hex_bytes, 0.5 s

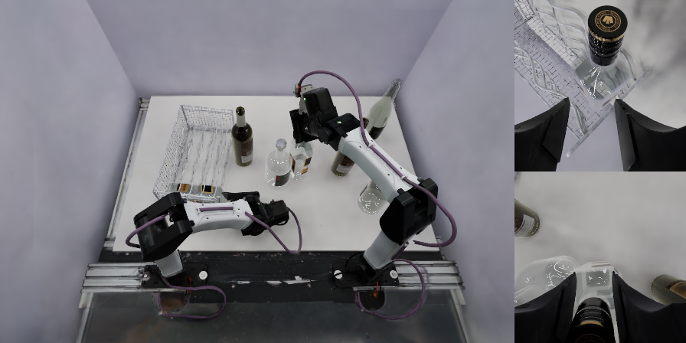R 144 741 567, -24 70 68, 94 -1 34, 37. L -96 867 378, -32 65 69, -5 71 -70, 51. Camera 961, 0 87 49, 100 0 0

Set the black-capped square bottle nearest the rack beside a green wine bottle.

8F180378F8118D8813FFF84E7877C57A188A77162E
